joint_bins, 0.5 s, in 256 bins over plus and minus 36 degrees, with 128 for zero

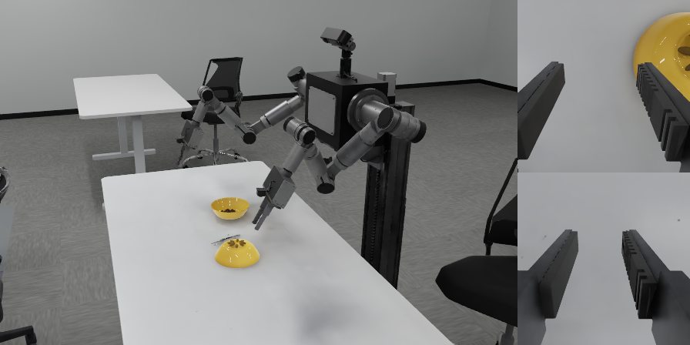R joints 145 -76 -89 -82 12 113 -3, 547 -388 153, 42 0 -91, -1 -100 0, 24. L joints -114 -126 95 -128 38 119 28, 453 317 175, 50 -6 -87, -18 -98 -4, 39. Camera 940 1680 869, -32 -88 -34, -94 34 0

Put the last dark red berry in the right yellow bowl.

128 128 128 128 128 128 128 70 129 127 99 99 148 142 146 110
